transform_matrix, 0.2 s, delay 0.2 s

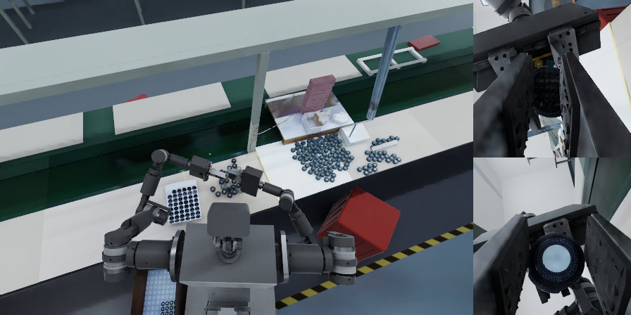R 410 20 224, 37 93 -2, -21 6 -98, 28. L 393 53 233, -22 -95 -22, 12 20 -97, 12. Camera -134 -15 1278, 52 0 -86, 2 -100 1
right matrix: 0.906 -0.207 0.370 0.410 -0.366 0.056 0.929 0.020 -0.213 -0.977 -0.025 0.224; gripper: 0.028
left matrix: -0.970 0.116 -0.216 0.393 0.235 0.197 -0.952 0.053 -0.068 -0.974 -0.218 0.233; gripper: 0.012

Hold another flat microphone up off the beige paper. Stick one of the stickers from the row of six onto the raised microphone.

right matrix: 0.909 -0.205 0.362 0.408 -0.359 0.055 0.932 0.022 -0.211 -0.977 -0.024 0.226; gripper: 0.022
left matrix: -0.969 0.120 -0.215 0.384 0.235 0.193 -0.953 0.066 -0.072 -0.974 -0.215 0.241; gripper: 0.042
